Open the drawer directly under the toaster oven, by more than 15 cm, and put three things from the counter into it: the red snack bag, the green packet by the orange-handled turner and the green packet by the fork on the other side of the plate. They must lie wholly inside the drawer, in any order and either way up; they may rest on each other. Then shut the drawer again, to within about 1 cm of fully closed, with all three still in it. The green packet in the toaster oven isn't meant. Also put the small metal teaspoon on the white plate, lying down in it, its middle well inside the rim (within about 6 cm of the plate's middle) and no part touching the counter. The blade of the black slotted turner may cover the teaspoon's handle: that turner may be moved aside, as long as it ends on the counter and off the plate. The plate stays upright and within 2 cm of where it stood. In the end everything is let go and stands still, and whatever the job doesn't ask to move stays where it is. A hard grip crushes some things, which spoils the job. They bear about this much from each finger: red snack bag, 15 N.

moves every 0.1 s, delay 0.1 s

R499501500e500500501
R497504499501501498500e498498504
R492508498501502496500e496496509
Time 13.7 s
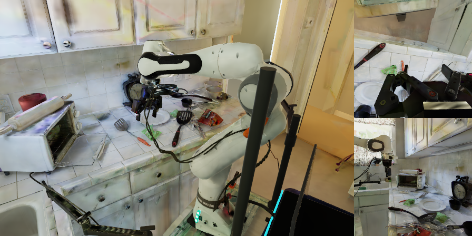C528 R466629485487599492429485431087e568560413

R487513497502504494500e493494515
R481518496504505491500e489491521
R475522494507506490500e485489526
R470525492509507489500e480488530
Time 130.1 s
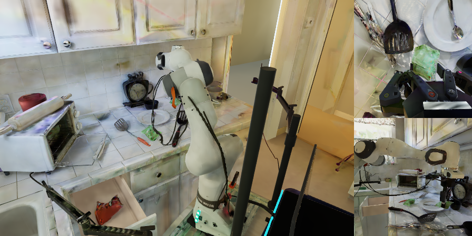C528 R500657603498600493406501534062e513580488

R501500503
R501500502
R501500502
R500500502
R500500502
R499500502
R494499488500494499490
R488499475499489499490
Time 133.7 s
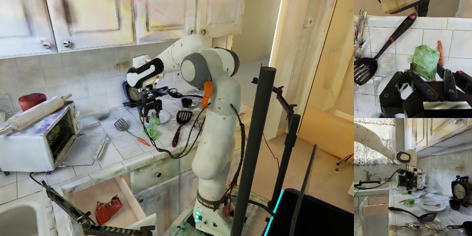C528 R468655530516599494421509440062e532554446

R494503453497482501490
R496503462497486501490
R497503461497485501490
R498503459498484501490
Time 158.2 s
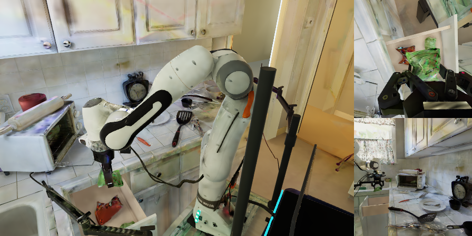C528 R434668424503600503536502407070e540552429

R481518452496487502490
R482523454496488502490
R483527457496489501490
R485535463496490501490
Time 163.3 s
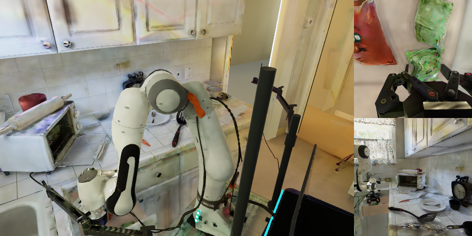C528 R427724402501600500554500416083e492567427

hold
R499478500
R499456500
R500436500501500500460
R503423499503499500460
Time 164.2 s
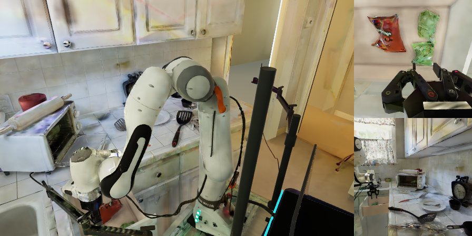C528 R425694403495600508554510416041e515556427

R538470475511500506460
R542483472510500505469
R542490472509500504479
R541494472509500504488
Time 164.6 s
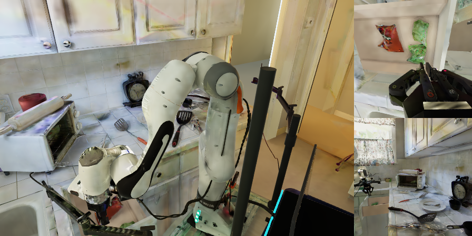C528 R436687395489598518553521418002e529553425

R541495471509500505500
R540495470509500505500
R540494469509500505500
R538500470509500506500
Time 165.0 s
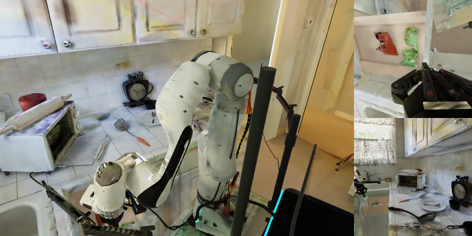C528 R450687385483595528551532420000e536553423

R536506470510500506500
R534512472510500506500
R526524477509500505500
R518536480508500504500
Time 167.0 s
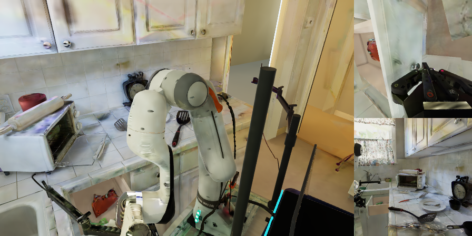C528 R448717398470582549542558430000e501562419

R474499539499498498500
R473498539499498498500
R473498540500498498500
R474498539500498498500
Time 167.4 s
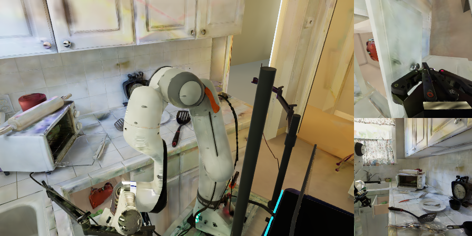C528 R441717410470582549542557430000e500562424

R472498540
R470498541
R470498539
R468498541
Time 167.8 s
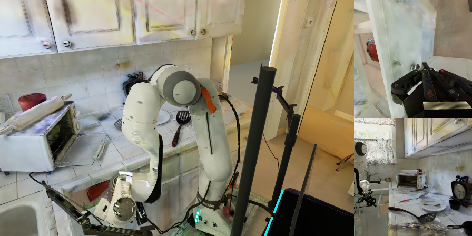C528 R434717421470582549543557430000e500562428

R467499542
R467500540
R468501537
R470503533
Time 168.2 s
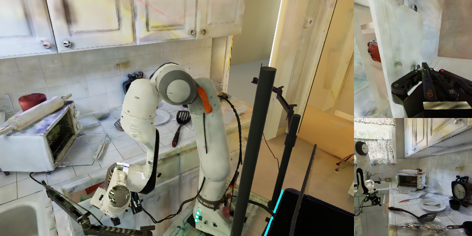C528 R428715433470582549542558430000e499563432

R473504527500498498500
R476506522500498498500
R479506517499498498500
R481507513499498498500
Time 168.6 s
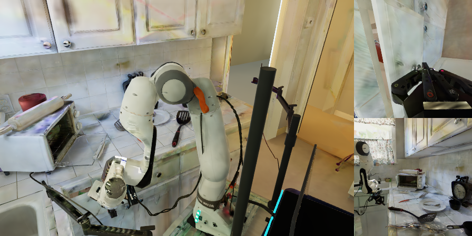C528 R423715440469581549542558430000e498563435

R482507511499498498500
R483507510499497498500
R483507510499497498500
R483507510499498498500
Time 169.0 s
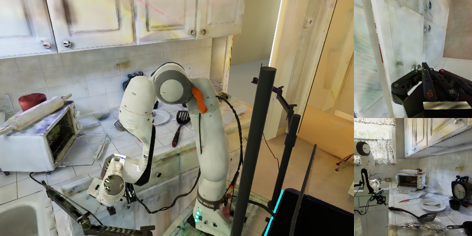C528 R421715443469582549542558430000e497564436

R483507510500498498500
R484507508500498497500
R485507506500498498500
R486507504499498498500
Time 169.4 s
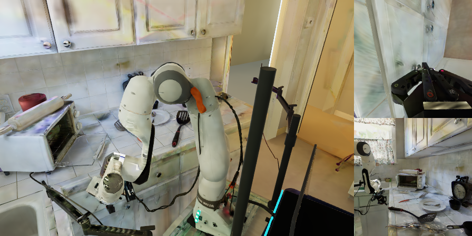C528 R420715444469581549542558430000e497564437

R487507503499498498500
R488506503499498498500
R488506503499498498500
R489506503
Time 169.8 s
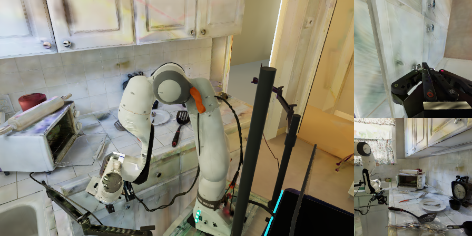C528 R419715445469582549543558431000e496565437

R492505502
R496504501
R499502499
hold
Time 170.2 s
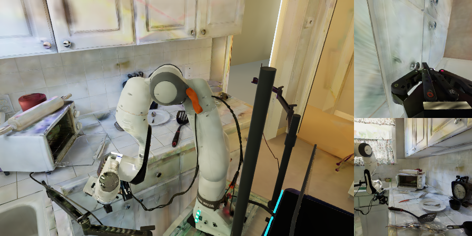C528 R417717445470583548545556431000e494566438

R502498499
R502498499
R502498499
R502498499
R502498499
R502498499
R502498499
R502498499
R510494487
R518489475
R523487467
R527471463501500500540
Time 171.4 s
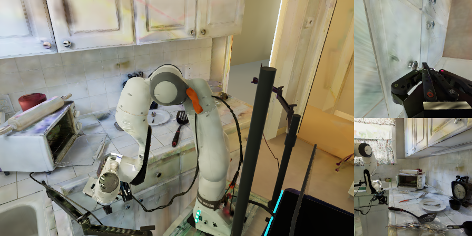C528 R418716441470583546545555430000e496565437

R528457465502501500540
R527442471503501500540
R525433477503500501540
R524428482503500501540
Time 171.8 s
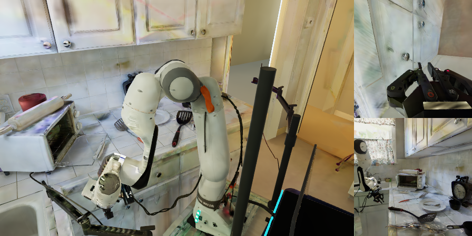C528 R423704430471584546545554429031e508559432

R525428485503500501540
R522448492503500501540
R518468497503500500538
R516487501503500500529
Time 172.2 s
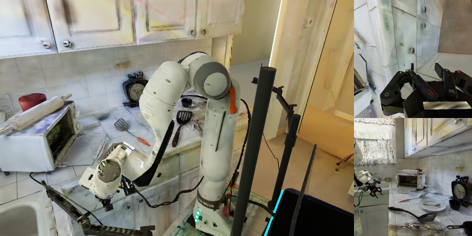C528 R426687426469583547544556430067e524554428

R512498501502501498520
R510501500501501498511
R508501499
R505500498
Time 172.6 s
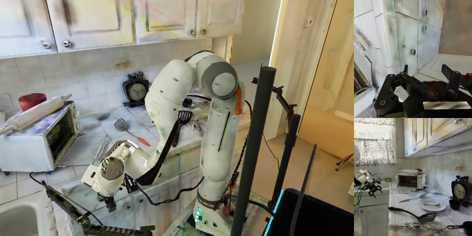C528 R428687427470583547545556430088e528553427

R504499498
R502498499
R501498500
hold
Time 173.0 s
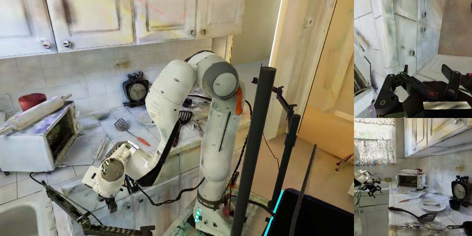C528 R429687426470583548545556431088e529553427

hold
hold
hold
hold
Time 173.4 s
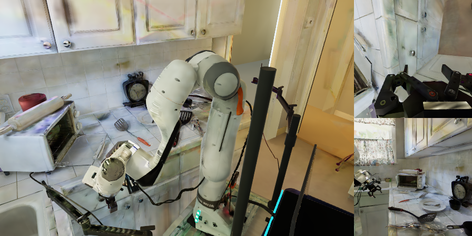C528 R429686426470582548545557431088e529553427

hold
hold
hold
hold
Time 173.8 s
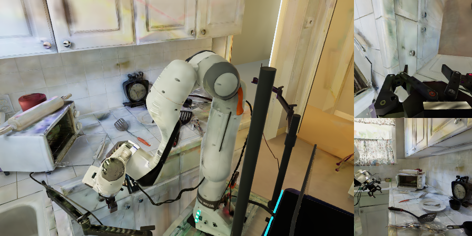C528 R429686426470582548545557431088e529553427

hold
hold
hold
hold
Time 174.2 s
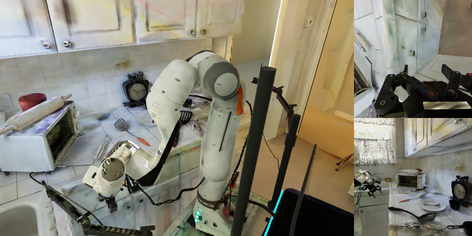C528 R429686426470582548545557431088e529553427

hold
hold
hold
hold
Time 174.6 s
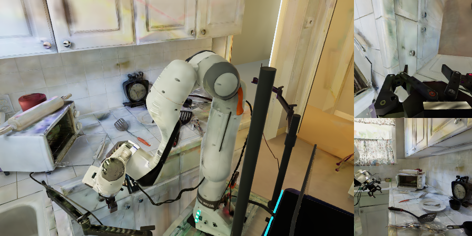C528 R429686426470582548545557431088e529553427

done
